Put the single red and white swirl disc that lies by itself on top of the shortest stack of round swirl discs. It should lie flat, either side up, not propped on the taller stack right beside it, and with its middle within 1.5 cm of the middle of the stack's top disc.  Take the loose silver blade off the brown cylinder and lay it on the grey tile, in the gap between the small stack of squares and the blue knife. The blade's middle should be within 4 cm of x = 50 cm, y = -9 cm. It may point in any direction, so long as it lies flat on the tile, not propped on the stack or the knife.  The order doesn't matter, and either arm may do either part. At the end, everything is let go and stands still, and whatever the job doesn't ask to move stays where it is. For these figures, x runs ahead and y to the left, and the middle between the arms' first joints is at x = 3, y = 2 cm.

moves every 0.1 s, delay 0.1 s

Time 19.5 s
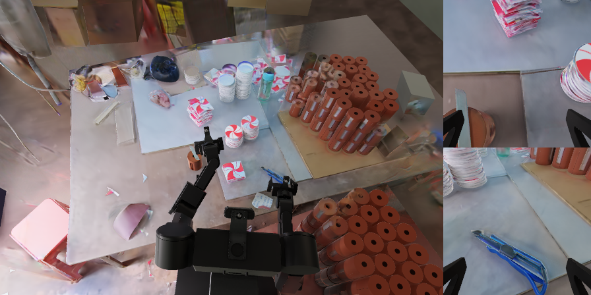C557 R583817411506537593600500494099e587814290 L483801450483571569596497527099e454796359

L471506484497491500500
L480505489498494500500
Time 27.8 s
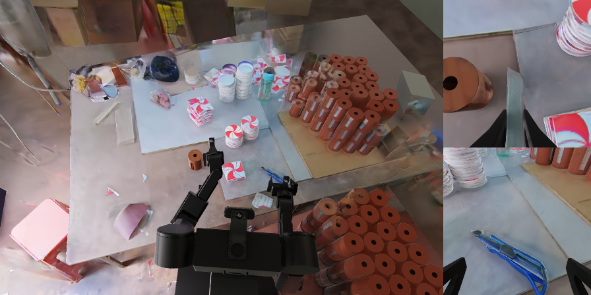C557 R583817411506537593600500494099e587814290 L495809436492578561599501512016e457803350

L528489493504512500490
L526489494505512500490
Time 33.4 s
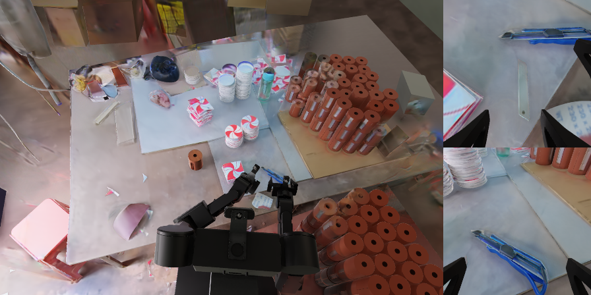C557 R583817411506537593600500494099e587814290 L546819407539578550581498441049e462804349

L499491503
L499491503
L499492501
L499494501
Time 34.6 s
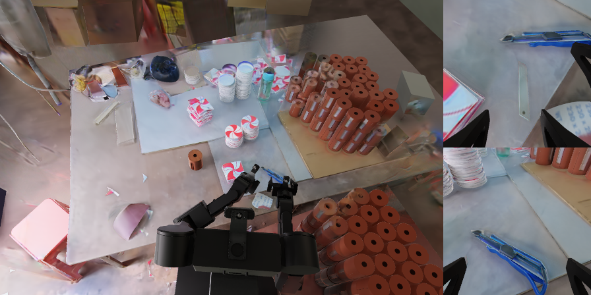C557 R583817411506537593600500494099e587814290 L546818407539577551580498441049e461804349

hold
hold
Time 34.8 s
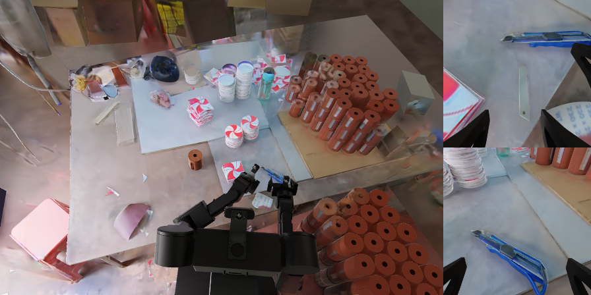C557 R583817411506537593600500494099e587814290 L546818407539577551580498441049e461804349

hold
hold
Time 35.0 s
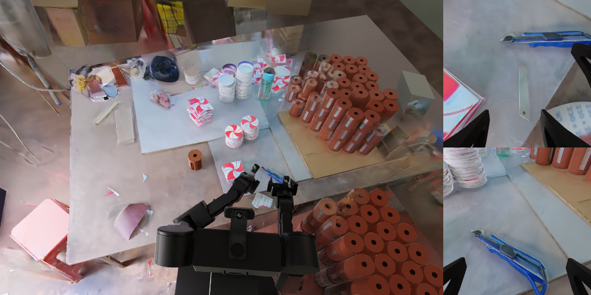C557 R583817411506537593600500494099e587814290 L546818407539577551580498441049e461804349

hold
hold
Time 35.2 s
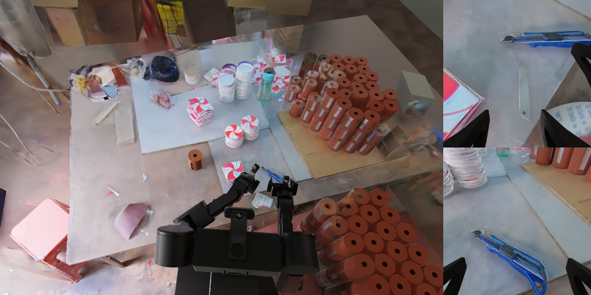C557 R583817411506537593600500494099e587814290 L546818407539577551580498441049e461804349

hold
hold
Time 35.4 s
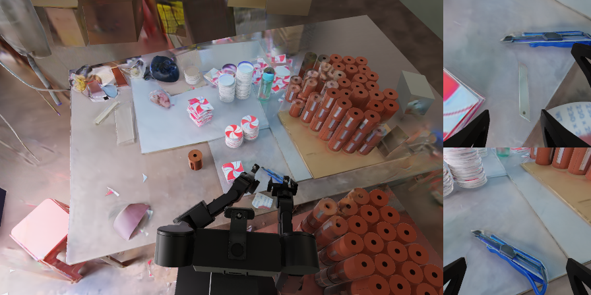C557 R583817411506537593600500494099e587814290 L546818407539577551581498441049e461804349

hold
hold
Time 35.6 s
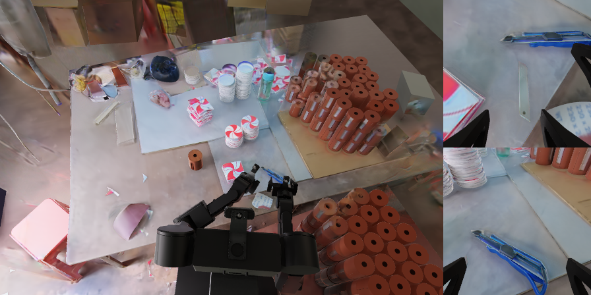C557 R583817411506537593600500494099e587814290 L546818407539577551581498441049e461804349

done
